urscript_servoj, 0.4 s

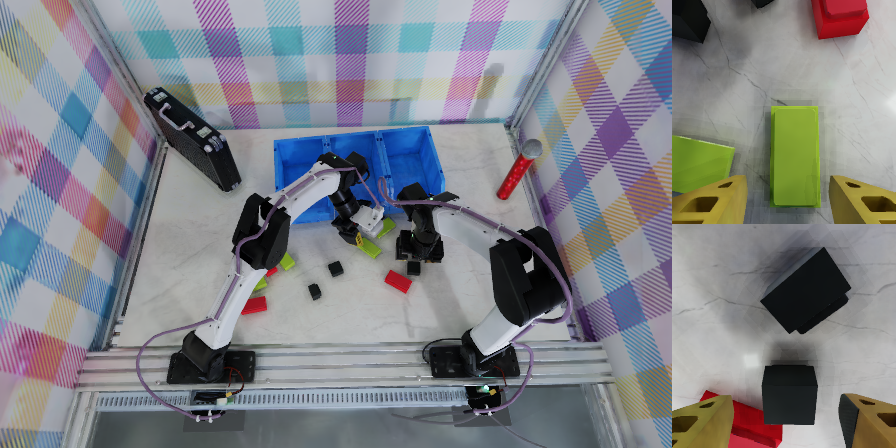R joints 24 93 58 -53 -1 29, 251 -193 48, 1 2 -100, -9 -100 -2, 54. L joints -38 144 127 -73 35 93, 321 -68 43, -37 -44 -82, -76 65 0, 43. Camera -156 3 957, 49 1 -87, -2 -100 -2
servoj([0.4126, 1.6269, 1.0051, -0.9215, -0.0148, 0.5073]) # right
rq_move(109) # right
servoj([-0.6634, 2.5217, 2.2121, -1.2770, 0.6059, 1.6219]) # left
rq_move(139) # left

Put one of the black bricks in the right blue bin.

servoj([0.4165, 1.6312, 1.0043, -0.9497, -0.0062, 0.5105]) # right
rq_move(111) # right
servoj([-0.6631, 2.5256, 2.2145, -1.2902, 0.6171, 1.6204]) # left
rq_move(141) # left
